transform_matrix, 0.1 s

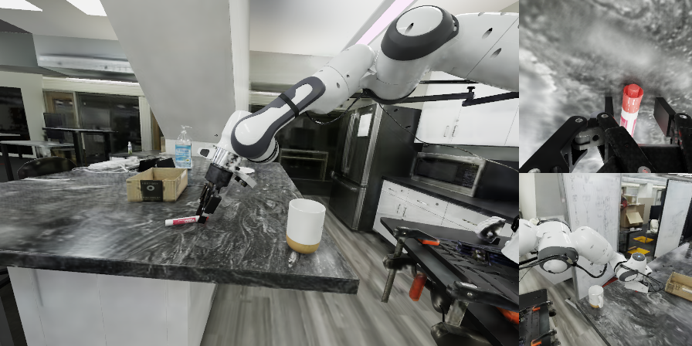R 785 -16 18, 28 25 -93, -64 77 1, 43. Camera 503 425 273, 23 -95 -21, -97 -25 8
matrix: -0.711 -0.644 0.282 0.785 -0.594 0.765 0.248 -0.016 -0.376 0.009 -0.927 0.018; gripper: 0.043

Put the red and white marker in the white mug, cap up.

matrix: -0.711 -0.644 0.284 0.786 -0.597 0.765 0.241 -0.016 -0.373 0.002 -0.928 0.017; gripper: 0.002
